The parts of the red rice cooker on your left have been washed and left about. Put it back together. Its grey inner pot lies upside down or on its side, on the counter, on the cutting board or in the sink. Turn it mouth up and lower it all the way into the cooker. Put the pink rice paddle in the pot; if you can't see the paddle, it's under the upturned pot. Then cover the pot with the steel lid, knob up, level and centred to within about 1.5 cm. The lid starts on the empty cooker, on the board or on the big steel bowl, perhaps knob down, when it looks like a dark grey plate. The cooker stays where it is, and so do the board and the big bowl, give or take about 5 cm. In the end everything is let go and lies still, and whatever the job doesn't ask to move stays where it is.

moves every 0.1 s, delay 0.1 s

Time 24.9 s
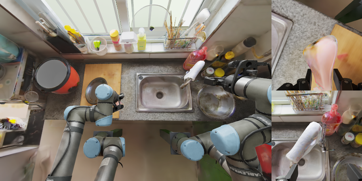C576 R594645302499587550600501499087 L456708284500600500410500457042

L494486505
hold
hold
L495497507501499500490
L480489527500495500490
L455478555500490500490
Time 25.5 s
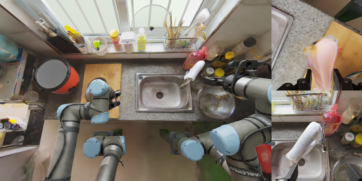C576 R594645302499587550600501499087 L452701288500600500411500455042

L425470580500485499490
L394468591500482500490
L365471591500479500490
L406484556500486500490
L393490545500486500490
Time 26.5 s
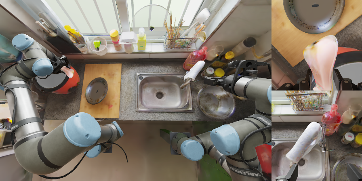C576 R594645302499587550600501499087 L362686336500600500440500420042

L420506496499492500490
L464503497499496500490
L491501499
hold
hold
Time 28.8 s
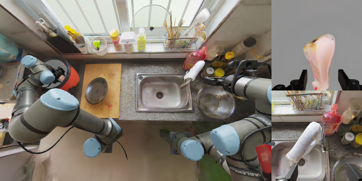C576 R594645302499587550600501499087 L335730335500600499449500414059

L499452500
L499434500
L499435500
L499435500
L499435500
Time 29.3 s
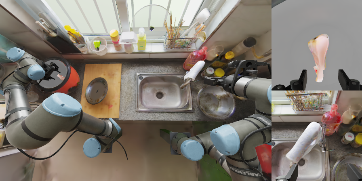C576 R594645302499587550600501499087 L335708335501600499449500414059

L500435500
L500435500
L500435500
L500435500
L500459500
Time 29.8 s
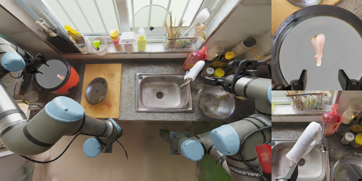C576 R594645302499587550600501499087 L335679335501600499449500414059

L500482500
hold
hold
hold
R485481501503496502460
R469463501506491504460
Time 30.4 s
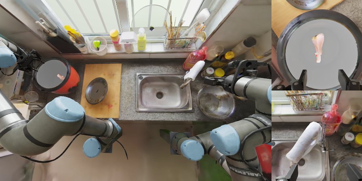C576 R593645302499587550600501500087 L335672335500600499449500414059

R472467501506492503460
R488486500503496501468
R500500500500500500483
R500500500500500500494
hold
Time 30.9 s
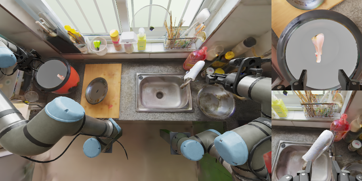C576 R586636302493584554600504508040 L335672335500600499449500414059

hold
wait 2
R498500502
R491502508500500502500
R481504518500500505500
R469507529500500508500
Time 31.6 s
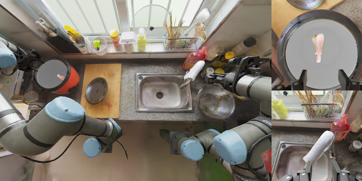C576 R584636304492583555600505507040 L335672335500600500449500414059

R457511537500500509500
R447515543500500511500
R437519546500499513500
R429523548499499515500
R420527546498499516500
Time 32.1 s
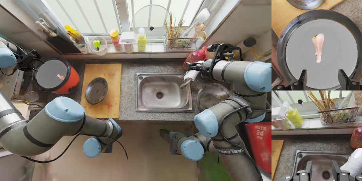C576 R562642321477581555597522508040 L335672335500600500449500414059

R413532543497499517500
R407537538496498518500
R404542532495497518500
R402546524494496518500
R401550515493496518500
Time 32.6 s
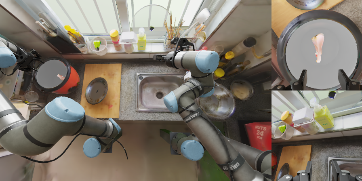C576 R521657339454574549587549508040 L335672335500600500449500414059

R402553505491496518500
R406556496490495518500
R412557486489495517500
R418557478489494515500
R425556471488494514500
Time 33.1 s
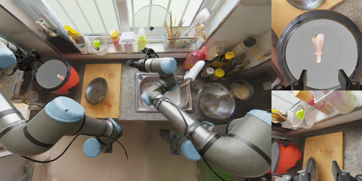C576 R478681339431563535569572505040 L335672335500600500449500414059

R433554466488493513500
R443552461488494512500
R451548459489493510500
R460544460490494508500
R467538462491494507500
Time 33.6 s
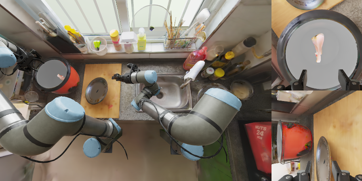C576 R451704322417553517554584497040 L335672335500600500449500414059

R475533465492495506500
R481527471493496504500
R487520478495497503500
R492512486497498501500
R497506494
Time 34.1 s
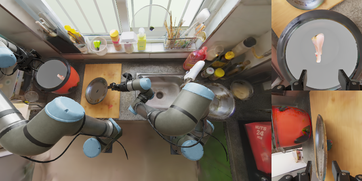C576 R441717309412548505547588492040 L335672335500600500449500414059

R499502498
hold
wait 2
R487509501500500501500
R464523503499500502500
R455529503499500503500
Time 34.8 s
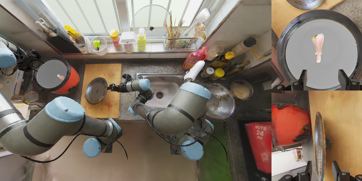C576 R438719308412547504547588491040 L335672335500600500449500414059

R471519501
R492507500
hold
hold
hold
R500500501500500500460
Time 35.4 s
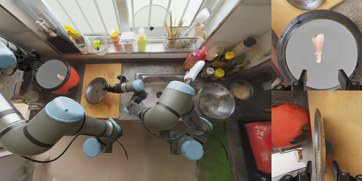C576 R429725309411546504545589490040 L335672335500600500449500414059

R500500501500500500460
R500500500500500500461
R500500500500500500476
R500500500500500500486
R500500500500500500486
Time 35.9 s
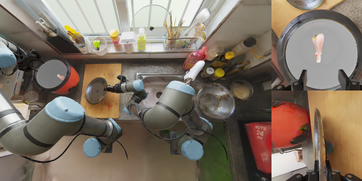C576 R429725309411546504545589490014 L335672335500600500449500414059

R500500500500500500486
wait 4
R500479500
R500458500501500501490
R503443499507498505490
R505445497512497509490
R507450496515495511490
R507451496515495512490
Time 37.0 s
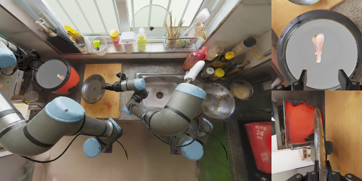C576 R430708308408539506539592500014 L335672335500600500449500414059

R507453497516495511490
R507453496516495512490
R507453496516495511490
R508454496516495512490
R505468498511497508490
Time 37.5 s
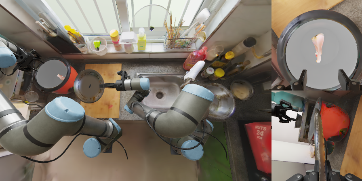C576 R433687306402521505522594525014 L335672335500600500449500414059

R502485499505499504490
R500497500
R500498500
R500497499
R500497499
